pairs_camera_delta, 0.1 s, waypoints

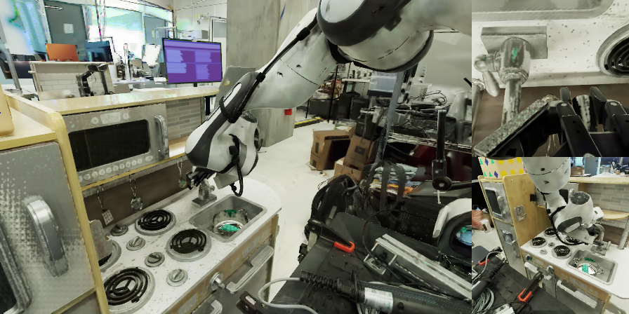R -147 96 851, -50 61 61, -61 26 -75, 22. Camera 529, 3 -93 -37

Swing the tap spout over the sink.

position x=+26 y=+2 z=-1 rotation rx=+0.7 ry=-12.8 rz=-6.2 grip=-22
